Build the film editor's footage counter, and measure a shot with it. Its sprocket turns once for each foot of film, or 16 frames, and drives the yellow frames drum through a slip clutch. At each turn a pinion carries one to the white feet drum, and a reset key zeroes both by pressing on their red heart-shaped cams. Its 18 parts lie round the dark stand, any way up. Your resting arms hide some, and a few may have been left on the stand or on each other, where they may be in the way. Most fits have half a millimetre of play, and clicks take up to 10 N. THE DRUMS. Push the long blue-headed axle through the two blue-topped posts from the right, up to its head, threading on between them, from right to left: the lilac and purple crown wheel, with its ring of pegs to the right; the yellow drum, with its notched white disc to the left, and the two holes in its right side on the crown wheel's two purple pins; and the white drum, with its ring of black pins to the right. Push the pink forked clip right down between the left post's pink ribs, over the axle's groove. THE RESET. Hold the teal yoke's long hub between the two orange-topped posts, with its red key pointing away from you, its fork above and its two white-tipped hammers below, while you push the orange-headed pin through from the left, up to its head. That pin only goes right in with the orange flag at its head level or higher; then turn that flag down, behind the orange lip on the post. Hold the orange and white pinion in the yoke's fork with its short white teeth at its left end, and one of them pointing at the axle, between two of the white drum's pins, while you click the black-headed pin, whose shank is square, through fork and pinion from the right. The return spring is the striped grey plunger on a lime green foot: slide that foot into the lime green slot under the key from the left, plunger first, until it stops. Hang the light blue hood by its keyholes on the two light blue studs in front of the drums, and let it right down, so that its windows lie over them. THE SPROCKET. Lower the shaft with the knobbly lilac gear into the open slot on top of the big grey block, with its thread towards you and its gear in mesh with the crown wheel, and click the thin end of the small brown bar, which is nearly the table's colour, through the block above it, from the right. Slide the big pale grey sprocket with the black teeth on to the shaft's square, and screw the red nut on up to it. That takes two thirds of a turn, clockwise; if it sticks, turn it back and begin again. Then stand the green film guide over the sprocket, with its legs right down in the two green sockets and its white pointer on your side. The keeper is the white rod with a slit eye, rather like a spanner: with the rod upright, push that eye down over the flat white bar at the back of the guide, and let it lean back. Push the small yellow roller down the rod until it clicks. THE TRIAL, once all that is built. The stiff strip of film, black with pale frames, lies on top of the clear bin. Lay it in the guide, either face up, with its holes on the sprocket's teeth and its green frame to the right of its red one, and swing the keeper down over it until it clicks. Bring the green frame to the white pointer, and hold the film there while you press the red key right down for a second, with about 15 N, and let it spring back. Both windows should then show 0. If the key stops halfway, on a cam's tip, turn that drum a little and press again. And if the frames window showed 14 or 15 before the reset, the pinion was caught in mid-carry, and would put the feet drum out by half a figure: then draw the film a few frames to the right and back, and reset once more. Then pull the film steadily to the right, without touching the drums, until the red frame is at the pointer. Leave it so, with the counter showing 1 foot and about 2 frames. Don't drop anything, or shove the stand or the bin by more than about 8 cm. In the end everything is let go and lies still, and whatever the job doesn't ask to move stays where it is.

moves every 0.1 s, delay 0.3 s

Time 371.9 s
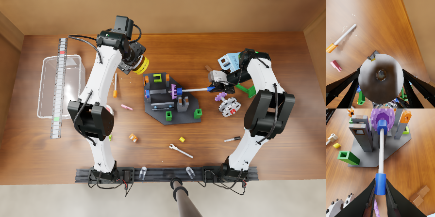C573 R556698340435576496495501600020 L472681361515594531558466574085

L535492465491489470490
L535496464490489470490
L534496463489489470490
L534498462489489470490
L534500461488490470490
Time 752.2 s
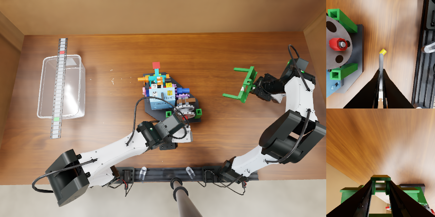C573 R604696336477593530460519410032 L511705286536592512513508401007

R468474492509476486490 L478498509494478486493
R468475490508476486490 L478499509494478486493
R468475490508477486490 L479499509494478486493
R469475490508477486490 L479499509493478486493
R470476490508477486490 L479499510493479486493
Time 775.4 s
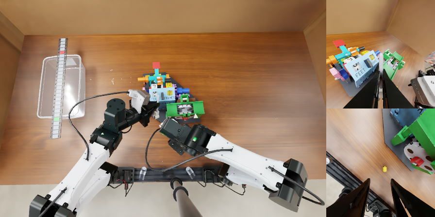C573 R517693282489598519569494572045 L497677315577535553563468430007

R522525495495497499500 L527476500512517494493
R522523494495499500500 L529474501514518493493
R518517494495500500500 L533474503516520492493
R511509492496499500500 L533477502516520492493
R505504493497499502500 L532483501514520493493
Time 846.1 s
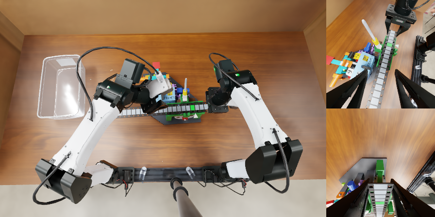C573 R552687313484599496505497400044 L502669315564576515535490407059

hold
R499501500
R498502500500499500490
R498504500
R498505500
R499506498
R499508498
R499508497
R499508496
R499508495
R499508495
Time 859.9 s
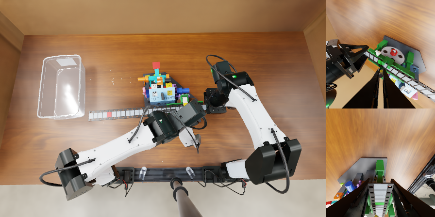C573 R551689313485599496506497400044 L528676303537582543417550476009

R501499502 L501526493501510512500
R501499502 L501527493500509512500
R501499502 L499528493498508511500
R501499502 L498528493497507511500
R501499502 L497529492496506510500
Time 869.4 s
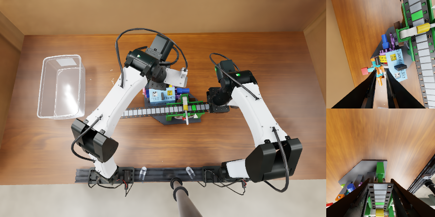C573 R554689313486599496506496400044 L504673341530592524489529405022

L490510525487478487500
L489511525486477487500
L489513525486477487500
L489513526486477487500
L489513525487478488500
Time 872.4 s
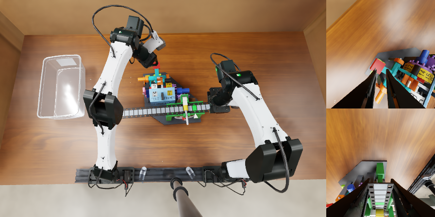C573 R554689313486599496506497400044 L491690368545588517560485421022

L500500500500500500478
L500500500500500500478
L500500500501500500495
hold
hold
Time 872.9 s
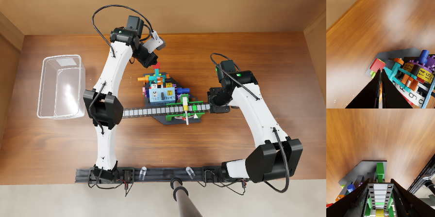C573 R554689313486599496506497400044 L491689368545588516560485421000

hold
L500507501
L501512504
L500515504
L500519504499500499500
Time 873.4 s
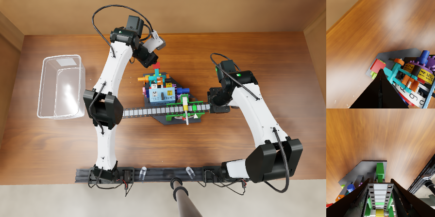C573 R554689313486599496505497400044 L491690368545588517559485421000

L499522502
L499520501497500500500
L499518502
L499519502
L499520502
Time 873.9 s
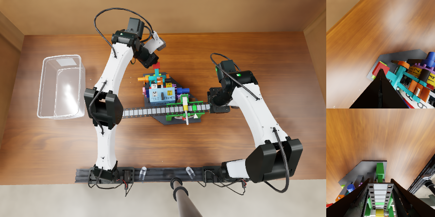C573 R554689313486599496505497400044 L491694370546587519559486421000

L499521501
L498521500
L498524499497500501500
L497525496496500501500
L497525495495500502500
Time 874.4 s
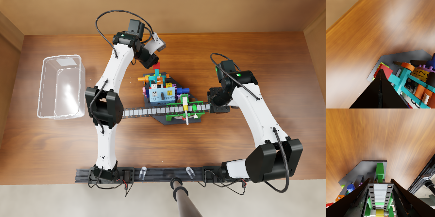C573 R554689313486599496505497400044 L492696372546587520559486421000

L497520494495500502500
L497519494495500502500
L496522493494500503500
L496523492494500503500
L496525492493500504500
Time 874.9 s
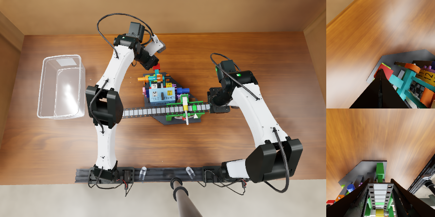C573 R554689313486599496505497400044 L491700372546587519559486421000

L496527491493500504500
L496525492493500504500
L496523492493500504500
L496522492494500504500
L497520494495500504500
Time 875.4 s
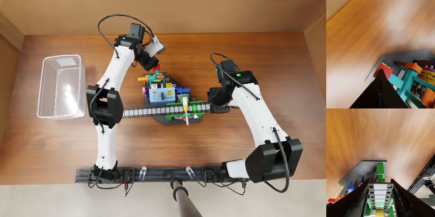C573 R554689313486599496505497400044 L491702371546587518559485421000

L496519493495500504500
L496519493495500504500
L496518494496500503500
L496515495496500503500
L497513495496500502500
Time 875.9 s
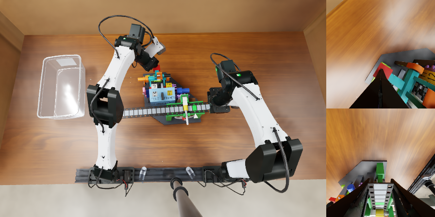C573 R554689313486599496505497400044 L491703371546587517560484421000

L498511496497500502500
L498511496497500502500
L498511496497500502500
L497511496497500502500
L497511496497500502500
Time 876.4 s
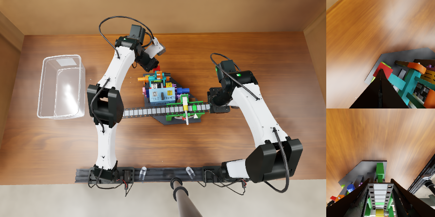C573 R554689313486599496505497400044 L491704371545588516560484421000

L497511496497500502500
L498511496497500502500
L498511496497500502500
L497511496497500502500
L497511496497500502500
L497511496497500502500
L497511496497500502500
L497511496497500502500
L497511496497500502500
L497511496497500502500
L498511496497500502500
L498511496497500502500
L497514495496500503500
L496517494495500503500
L496517493495500503500
L496517493495500503500
L496517493495500503500
L496517493495500503500
L496517493495500503500
L496517493495500503500
L496517493495500503500
L496517493495500503500
L496517494495500503500
L496517493495500503500
L496517493495500503500
L496517493495500503500
L496517493495500503500
L496517494495500503500
L496517494495500503500
L496517494495500503500
L496517494495500503500
L496517494495500503500
L496517494495500503500
L496517494495500503500
L496517494495500503500
L496517494495500503500
L494525490492500505500
L492531487490500506500
L491536485489500507500
L490539483488500508500
L489542481487500509500
L488544480486499509500
L486547480486499510500
L486548479485499510500
L485550478485499511500
L485552477484499511500
L485552477484499511500
L485552477484499511500
L485552477484499511500
L485552477484499511500
L485552477484499511500
L485552477484499511500
L485552477484499511500
L485552477484499511500
L485552477484499511500
L485552477484499511500
L485552477484499511500
L485552477484499511500
L485552477484499511500
L485552477484499511500
L485552477484499511500
L485552477484499511500
L485552477484499511500
L485552477484499511500
L485552477484499511500
L485552477484499511500
L485552477484499511500
L485552477484499511500
L485552477484499511500
L500500500500500500500
hold
L499505497
L499505497
L499497497
L498490496499500500500
L498482496
L499476497
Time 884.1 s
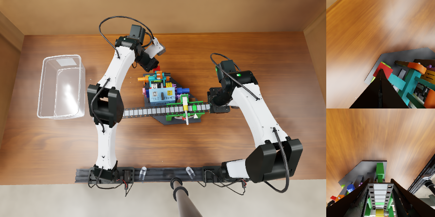C573 R554689313486599496505497400044 L491704371545588516560483422000

L500468497
L503461500504500499500
L501453499507500498500
L499448498509500497500
L498445500512500496500
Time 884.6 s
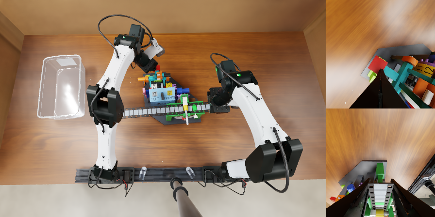C573 R554689313486599496505497400044 L489702365543590508560479423000

L497438500514500496500
L499442501514501496500
L502448503513501495500
L503453505513501495500
L503455506513501495500
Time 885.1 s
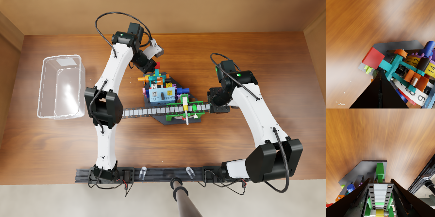C573 R554689313486599496505497400044 L488697361541591505561477424000

L503455506513501495500
L503455506513501495500
L503458506512501495500
L503465505510501495500
L503477504506501496500
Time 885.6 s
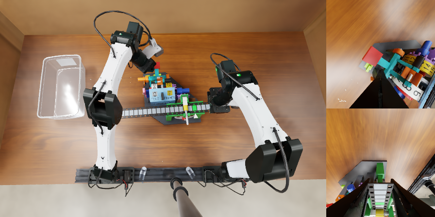C573 R554689313486599496505497400044 L487694361541591507561479424000

L503488504503500498500
L502495502
hold
L501502499
L501502499
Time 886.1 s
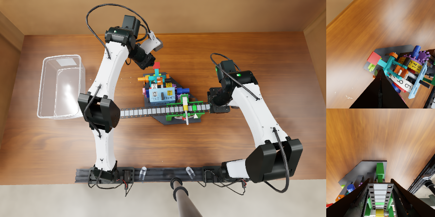C573 R554689313486599496505497400044 L488684363544588515560483421000

L501502499
L500502500
L500502500
L500503500
L500504500
L500504500
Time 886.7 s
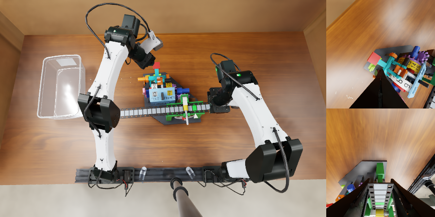C573 R554689313486599496505497400044 L488684363545588515560483421000

L500504500
R506500500500499500507 L500504500
R513500501 L500504500
R519500502 L500504500
R522500502 L500504500
R522500502 L500504500
R522500502 L500504500
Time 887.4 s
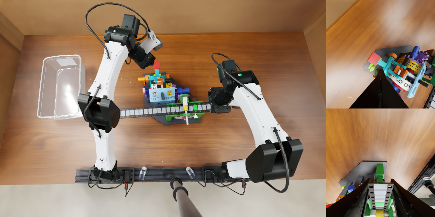C573 R557689313486599496505496400044 L488684363545588515560483422000

R523500503 L500504500
R523500503 L499504500
R522500503 L499503500
R522500503501498499500 L500504500
R522500504 L500503500
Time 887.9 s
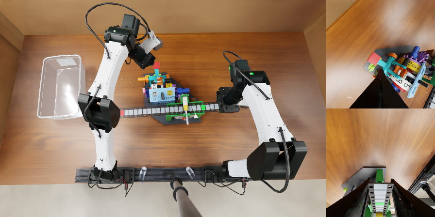C573 R564689314486599496505497400044 L488684363545588515560483422000

R523500504 L500503500
R524500505500498498500
R525500505500498497500
R527499505500498496500
R529499505500498495500
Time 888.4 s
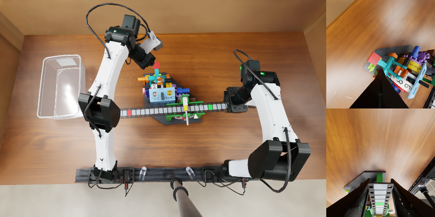C573 R572689314485599497505498400044 L488685363544588515560483422000

R530499506500499495500
R531499506500498494500
R532498506500498494500
R532498506500498494500
R533498506500499493500
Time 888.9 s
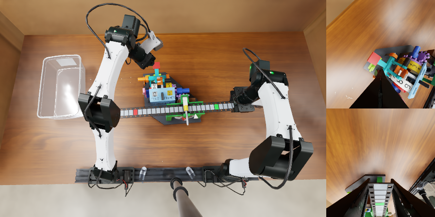C573 R579690315486599497505498400044 L488685363544588515560483422000

R532498506500498494500
R532498506500498494500
R532498506500498494500
R532498506500498493500
R533498506501499493500
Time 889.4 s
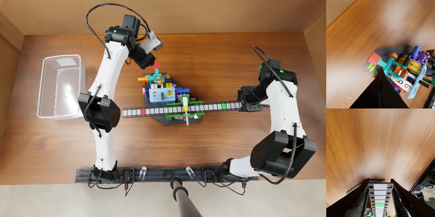C573 R587690315488599497505498400044 L488685363544588515560483422000

R533498506501499493500
R534497507501499494500
R536497507500499493500
R536497507500499493500
R534497507501498493500
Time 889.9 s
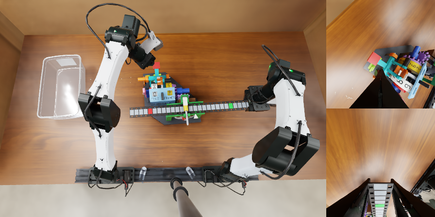C573 R595690316490599497505498400044 L488685363544588515560483422000

R533497507501498494500
R534496507501498494500
R535496507501499494500
R533496507501499494500
R531497507501498494500
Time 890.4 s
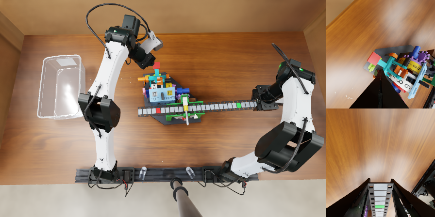C573 R603690316493600497505497400044 L488685363544588514560483422000

R531497507501498495500
R532496507501498495500
R532496507501498495500
R531496507502498495500
R530496507502498496500
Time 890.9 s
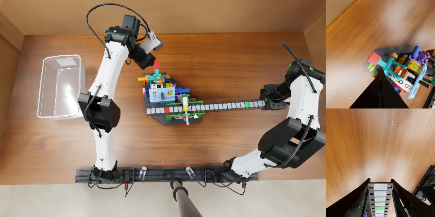C573 R612690317496600497504497400044 L488685363544588514560483422000

R530496507502498496500
R531496507501498495500
R530496507501498496500
R530496507501499496500
R530497507502499496500
